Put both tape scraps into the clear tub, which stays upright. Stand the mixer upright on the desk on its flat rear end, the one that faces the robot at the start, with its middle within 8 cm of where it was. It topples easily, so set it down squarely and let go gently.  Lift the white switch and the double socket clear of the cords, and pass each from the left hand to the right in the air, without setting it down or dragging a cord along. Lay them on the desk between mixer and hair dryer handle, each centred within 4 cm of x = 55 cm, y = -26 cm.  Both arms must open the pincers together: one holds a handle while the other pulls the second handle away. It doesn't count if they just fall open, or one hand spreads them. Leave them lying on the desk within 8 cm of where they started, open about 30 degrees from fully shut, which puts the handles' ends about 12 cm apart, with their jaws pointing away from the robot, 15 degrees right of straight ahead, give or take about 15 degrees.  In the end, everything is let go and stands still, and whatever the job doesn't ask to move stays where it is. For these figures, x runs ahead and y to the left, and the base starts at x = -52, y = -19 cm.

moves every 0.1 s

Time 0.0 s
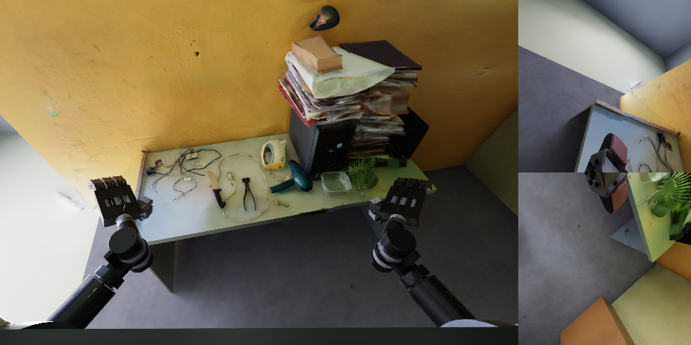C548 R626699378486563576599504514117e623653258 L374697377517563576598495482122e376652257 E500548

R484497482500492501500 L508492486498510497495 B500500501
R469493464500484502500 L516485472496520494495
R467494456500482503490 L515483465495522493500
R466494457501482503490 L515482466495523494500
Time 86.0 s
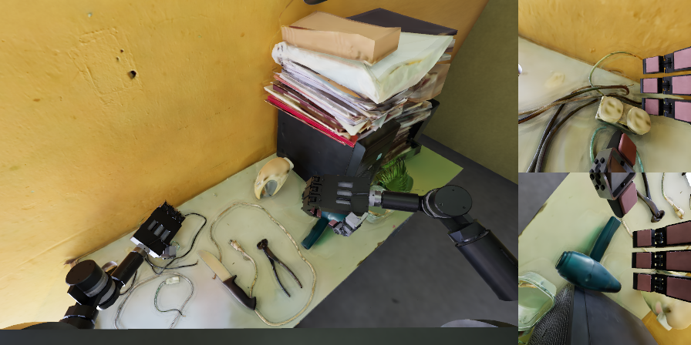C548 R555679356440567456461525589047e649640274 L409720361547584525540505408065e394656228 E500548

L501503500
L501502500500500499486
L500502500500500499486
L500501500500500500492
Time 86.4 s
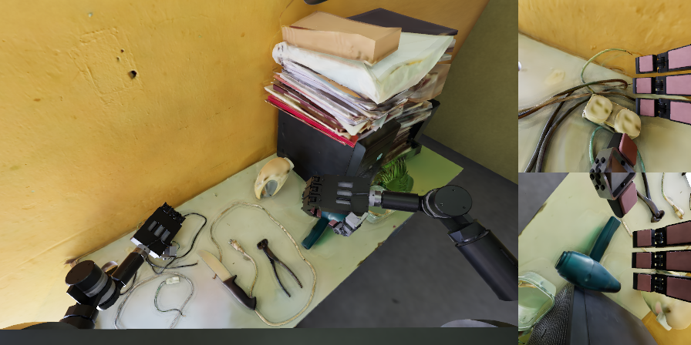C548 R555679356440567456461525589047e649640274 L409721361548584525540505408046e394656228 E500548

L500501500500500500489
L500501500500500500492
L500500500500500500490
hold
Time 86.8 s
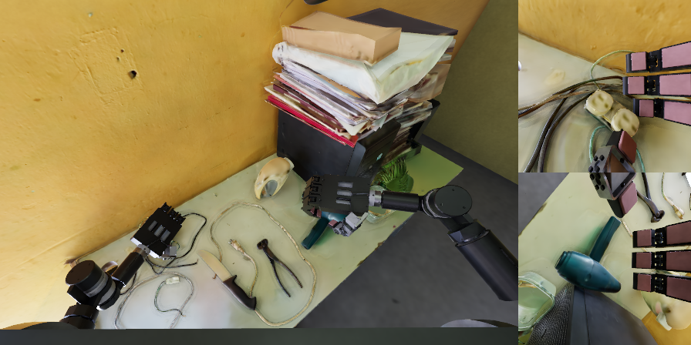C548 R555679356440567456461525589047e649640274 L409721361548584525540505408032e394656228 E500548

hold
hold
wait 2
L500497500
L500494500
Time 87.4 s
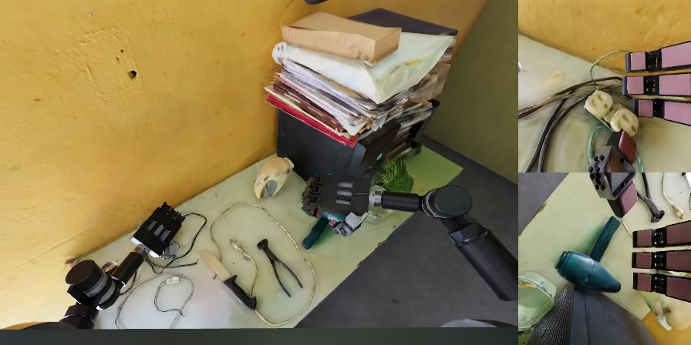C548 R555679356440567456461525589047e649640274 L409720361549584525540504408031e395656228 E500548

L503488500
L506484501
L508481502
L509479503
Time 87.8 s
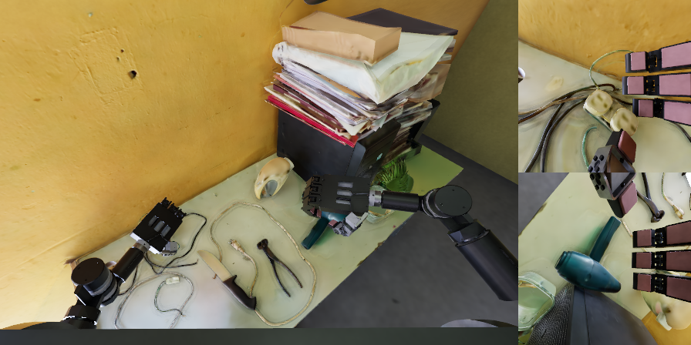C548 R555679356440567456461525589047e649640274 L412713362549584525540504408031e396656227 E500548

L506488502
L502497501
hold
hold
L508506504
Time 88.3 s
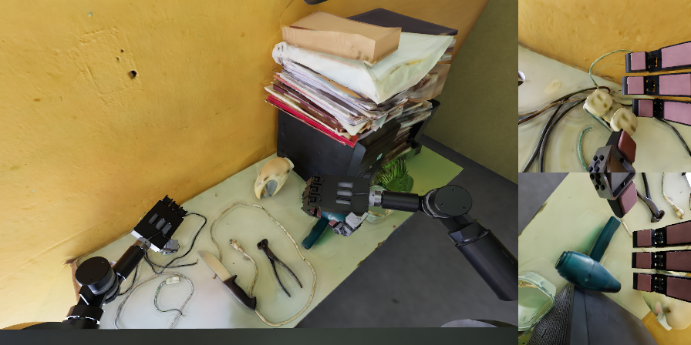C548 R555679356440567456461525589047e649640274 L414711362548584525540505408031e398656227 E500548

L515511509
L519512511
L519512511
L515512508
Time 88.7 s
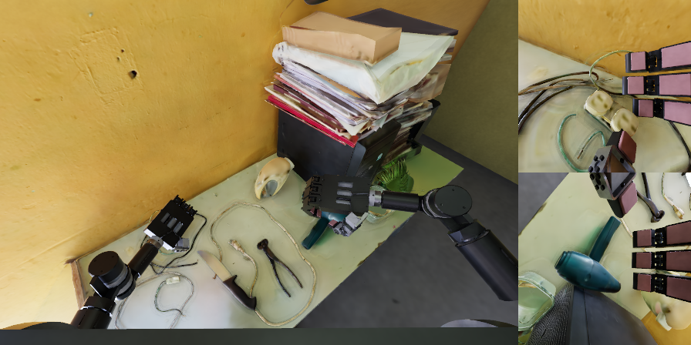C548 R555679356440567456461525589047e649640274 L421717367548584525540505408032e399656233 E500548

L511511506
L506510503
L502509501
L501504500
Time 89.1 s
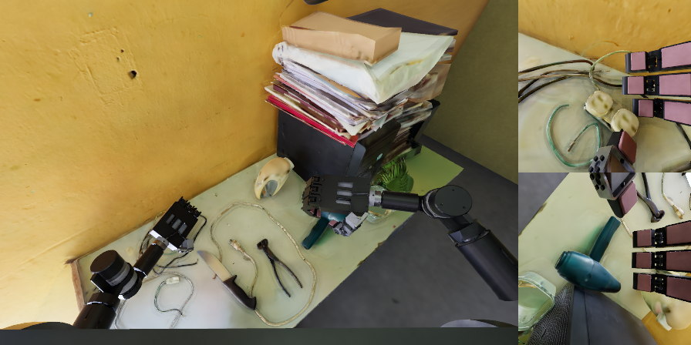C548 R555679356440567456461525589047e649640274 L423720368548584525540505408032e400655236 E500548

L501500499
L500499498500500500511
L500499498500500500511
L493500497500500500514
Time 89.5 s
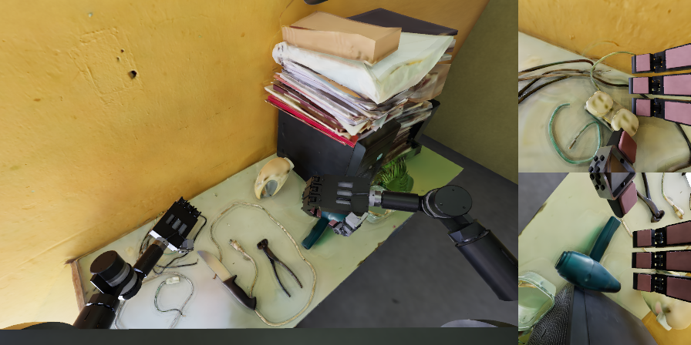C548 R555679356440567456461525589047e649640274 L422720367549584525540505408047e400656235 E500548

L486500496500500500511
L490500497
L497501499
hold
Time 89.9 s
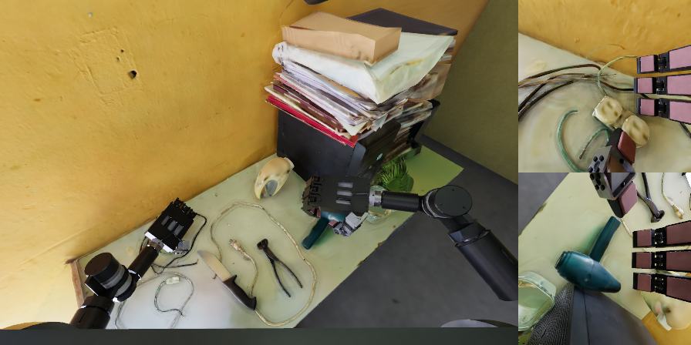C548 R555679356440567456461525589047e649640274 L419720366548584525540505408053e398656234 E500548

hold
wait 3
L500501501
L500502501500500500489
L500502501500500500489
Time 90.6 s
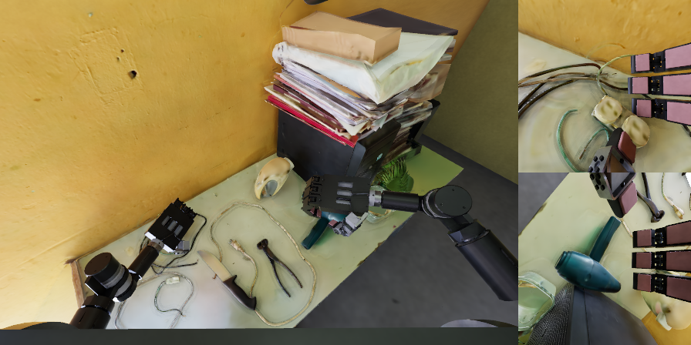C548 R555679356440567456461525589047e649640274 L419721366548584525540505408042e398656234 E500548

L500501501500500500491
L500500501500500500488
hold
hold
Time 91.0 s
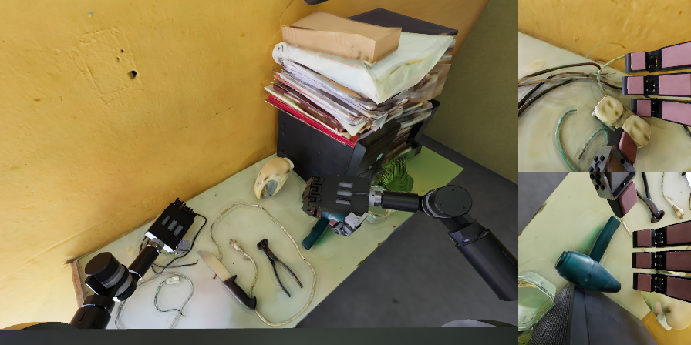C548 R555679356440567456461525589047e649640274 L419721366548584525540505408031e398656234 E500548

hold
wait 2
L500496500
L500492500
L502485497
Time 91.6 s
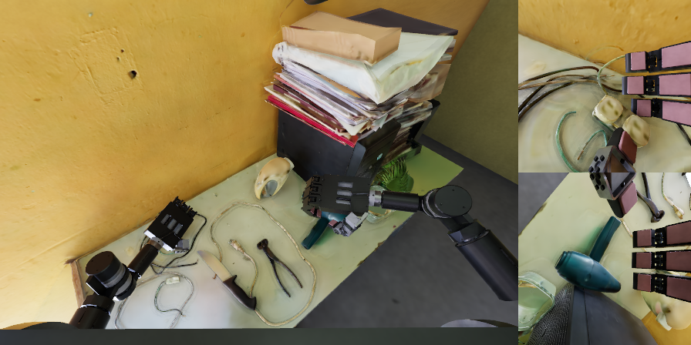C548 R555679356440567456461525589047e649640274 L420718366549583525540504408031e398656233 E500548

L504479495
L506476494
L507475493
L504486495
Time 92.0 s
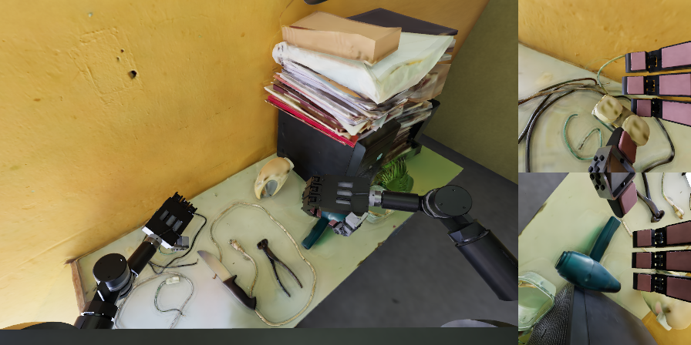C548 R555679356440567456461525589047e649640274 L422709364549584525540504408031e404655228 E500548

L501497499
L500501500
hold
R484492500491502502500 L522494490500507507500
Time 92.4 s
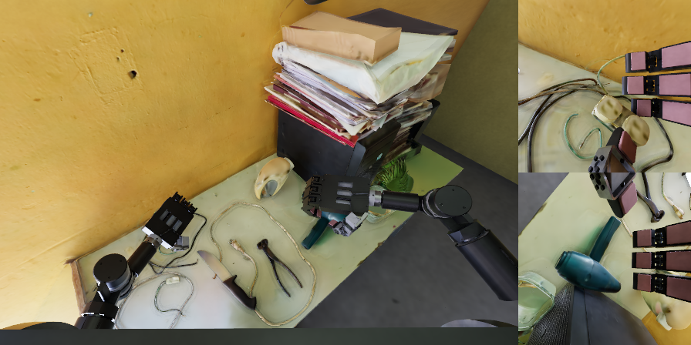C548 R555679356440567456461525589047e649640274 L422708364548584525540505408031e405655228 E500548

R467485499483503503500 L544488481501515513500
R461481501483502504500 L552486477502517514500
R460481501482502504500 L551486477502517514500
R460481501482503504500 L552486477502517514500
